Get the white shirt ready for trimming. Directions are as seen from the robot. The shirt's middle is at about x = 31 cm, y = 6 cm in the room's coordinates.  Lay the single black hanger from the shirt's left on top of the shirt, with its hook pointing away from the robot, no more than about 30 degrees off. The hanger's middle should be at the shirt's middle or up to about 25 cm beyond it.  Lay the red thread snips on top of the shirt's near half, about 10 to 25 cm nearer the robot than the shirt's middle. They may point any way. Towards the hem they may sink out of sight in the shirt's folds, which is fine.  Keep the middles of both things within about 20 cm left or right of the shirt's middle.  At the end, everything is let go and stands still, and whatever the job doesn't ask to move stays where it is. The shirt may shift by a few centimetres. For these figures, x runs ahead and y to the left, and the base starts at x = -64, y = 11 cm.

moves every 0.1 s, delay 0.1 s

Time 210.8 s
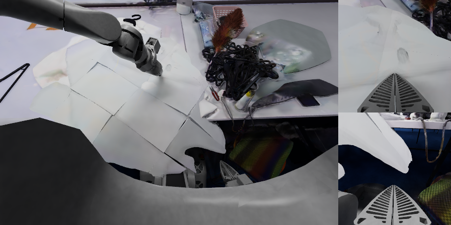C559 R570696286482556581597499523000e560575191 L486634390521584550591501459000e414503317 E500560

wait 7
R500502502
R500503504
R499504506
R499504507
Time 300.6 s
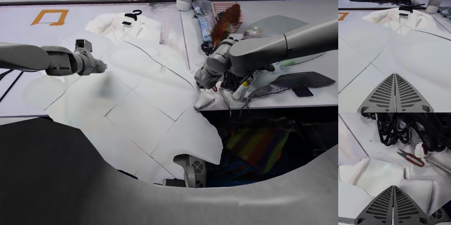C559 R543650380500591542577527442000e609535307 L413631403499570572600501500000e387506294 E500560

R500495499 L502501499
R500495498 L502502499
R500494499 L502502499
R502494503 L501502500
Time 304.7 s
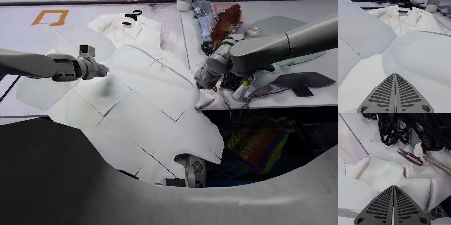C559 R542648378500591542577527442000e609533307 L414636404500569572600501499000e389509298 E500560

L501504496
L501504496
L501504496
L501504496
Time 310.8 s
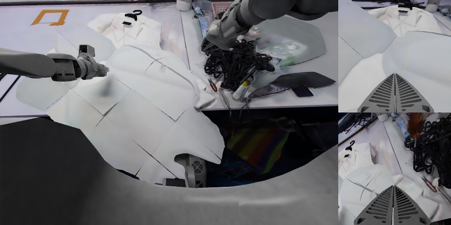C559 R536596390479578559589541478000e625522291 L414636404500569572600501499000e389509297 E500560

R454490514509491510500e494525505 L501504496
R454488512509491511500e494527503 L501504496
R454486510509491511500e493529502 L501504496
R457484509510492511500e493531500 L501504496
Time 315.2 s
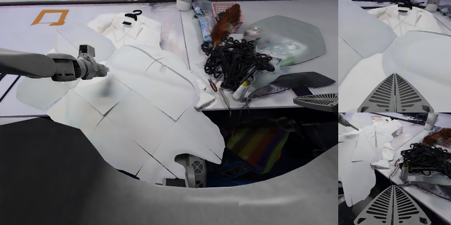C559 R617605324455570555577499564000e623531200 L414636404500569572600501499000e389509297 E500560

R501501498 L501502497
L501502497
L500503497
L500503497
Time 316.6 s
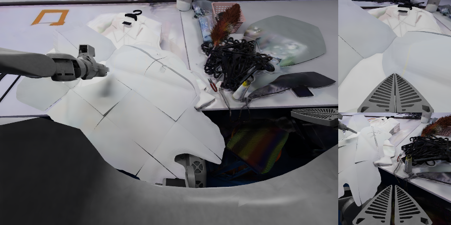C559 R615614312453567557584515553007e616534192 L414636404500569572600501499000e389509297 E500560

R494517477498515513510 L500503497
R494518476498514513507 L500503497
R493517476498514514510e473515481 L500503497
R494516477498514513507e472515483 L500503498
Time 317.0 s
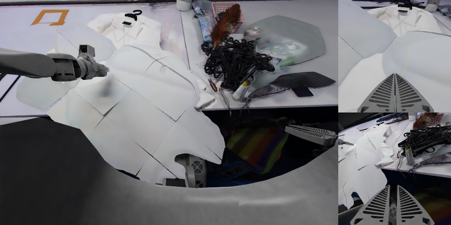C559 R612621301452563562588531537017e608537184 L414636404500569572600501499000e389509297 E500560

R492517478497515514510 L500503498
R492518479497515514507 L500503497
R491519480497514513510 L500503497
R489519481498514513507 L500503497
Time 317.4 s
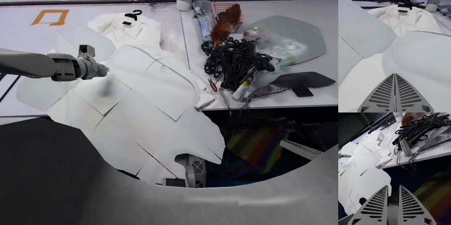C559 R608630290453557567585549518028e597540178 L414636404500569572600501499000e389509297 E500560

R486520483498513514510 L500503498
R484520485498513515507 L500503498
R481520488498512516511 L500503497
R478521489498511517508 L500503497
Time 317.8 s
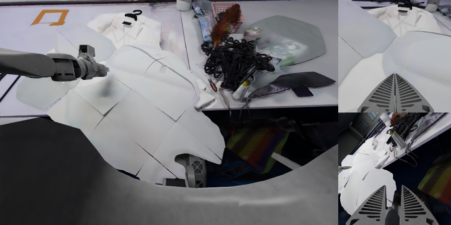C559 R601640279455551573574567498041e588544175 L414636404500569572600501499000e389509297 E500560

R476522491499510517511 L500503497
R475522493499511517508 L500503497
R474522495499511516511 L500503498
R474522496498511516507 L500503498
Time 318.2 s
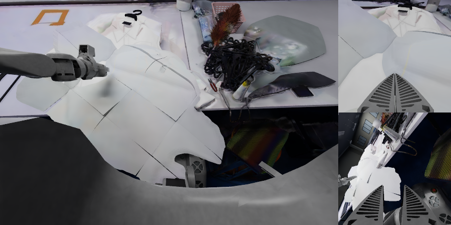C559 R591648273455545577558581487052e582549175 L414636404500569572600501499000e389509297 E500560

R473522496498511517511 L500503497
R472522496499510517508 L500503497
R473522496499510516510 L500503497
R475521498499510516507 L500503497
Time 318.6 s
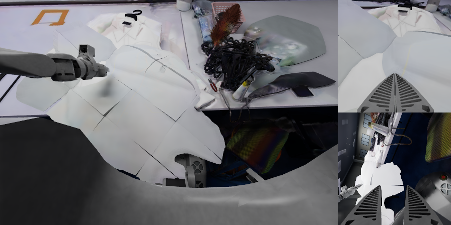C559 R580658267456538582536591477064e575556177 L414636404500569572600501499000e389509297 E500560

R479518500499509513508 L500503498
R482515502500508511506 L500503498
R488509504501505508505 L500503497
R492505507501503505500e501507506 L500503497
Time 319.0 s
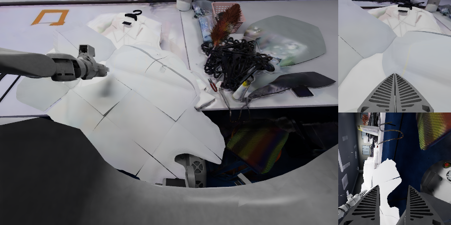C559 R572665263460533585517594471072e570562179 L414636404500569572600501499000e389509297 E500560

R496501509501502502500e504503503 L500503497
R499501508 L500503498
R500500506 L500503498
R499500506 L500503497
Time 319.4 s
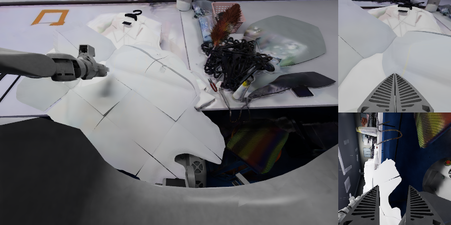C559 R571666264461532586514595471073e570563180 L414636404500569572600501499000e389509297 E500560

R499500506 L500503497
R499500506 L500503498
R500499505 L500503498
R500499504 L500503497
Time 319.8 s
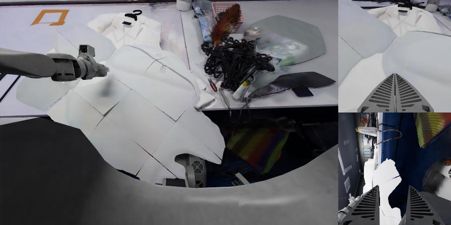C559 R571666264461532586513595471073e570563180 L414636404500569572600501499000e389509297 E500560

R500500503 L500503497
R500500502 L500503497
L500503498
L500503498
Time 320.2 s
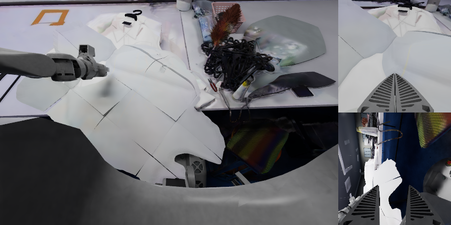C559 R570666265461532586513595471073e570564181 L414636404500569572600501499000e389509297 E500560

L500503497
R499505504500500501505 L500503497
R499510507501500501505 L500503498
R497520514502500501513 L500503498
R496529520502499501511 L500503497
R497528522502499501513 L500503497
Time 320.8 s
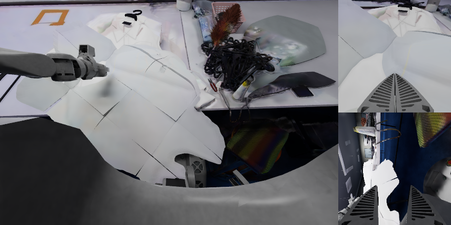C559 R570672268460530587512595472083e571569186 L414636404500569572600501499000e389509297 E500560

R498524521502500500508 L500503498
R498516514502500500507 L500503498
R498510510 L500503497
R499505504e505503506 L500503497
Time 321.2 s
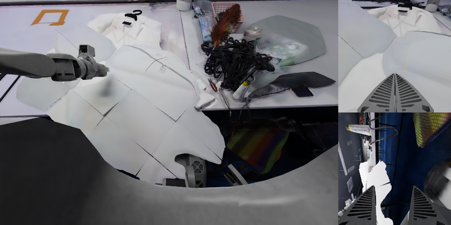C559 R569680274460528587512596475094e571579195 L414636404500569572600501499000e389509297 E500560

R499501501e505499501 L500503498
R502501499 L500503498
R501501498 L500503497
R501501498 L500503497
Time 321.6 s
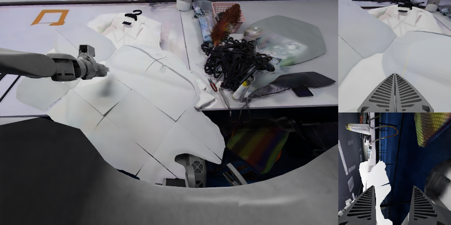C559 R568681276460527587511596475094e572579197 L414636404500569572600501499000e389509297 E500560

R501501498 L500503498
R501501498 L500503498
L500503497
L500503497
R499501501 L500503498
R498501503 L500503498
R497500505 L500503497
R497500506 L500503497
R496500506 L500503498
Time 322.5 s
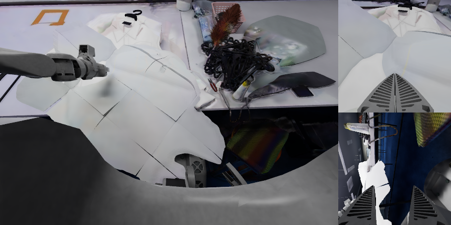C559 R568682276460528587512596475094e572579197 L414636404500569572600501499000e389509297 E500560

R496499507 L500503498
R496499506 L500503497
R496499506e503498498 L500503497
R496499507e504498498 L500503498
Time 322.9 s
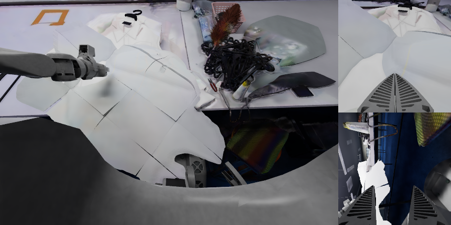C559 R567682278460528587512596475094e572579196 L414636404500569572600501499000e389509297 E500560

R497499507 L500503498
R496499506 L500503497
R495499506 L500503497
R495499506 L500503498
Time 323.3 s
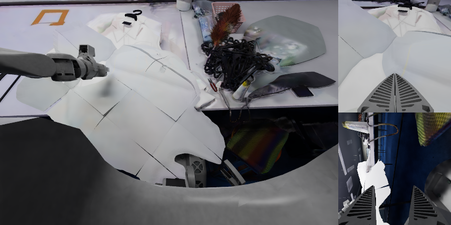C559 R566682280460528587512596475094e573579196 L414636404500569572600501499000e389509297 E500560

R495499505 L500503498
R494499506 L500503497
R494499507 L500503497
R494499507 L500503498
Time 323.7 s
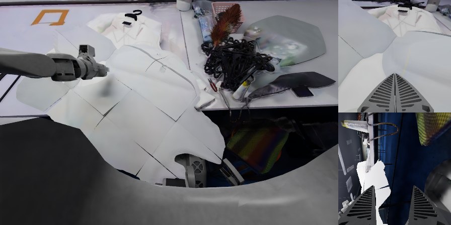C559 R566682281460528587513596475095e572579196 L414636404500569572600501499000e389509297 E500560

R494499508 L500503498
R494499509 L500503497
R494498509 L500503497
R494498508 L500503498
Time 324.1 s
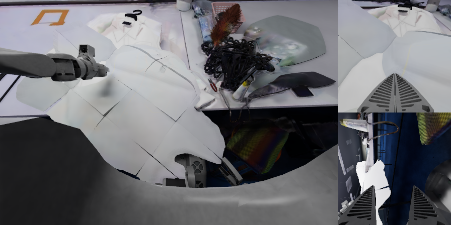C559 R565683283460529587513596474095e572579196 L414636404500569572600501499000e389509297 E500560

R494498508 L500502498
R494498509 L500502497
R493498510 L500503497
R493499509 L500503498
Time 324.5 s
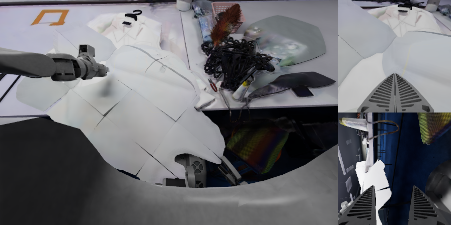C559 R564683285460529587513596474095e571579196 L414636404500569572600501499000e389508297 E500560

R494499509e503499500 L500503498
R494499509e503499500 L500503498
R498499508 L500503498
R496498509 L500503498
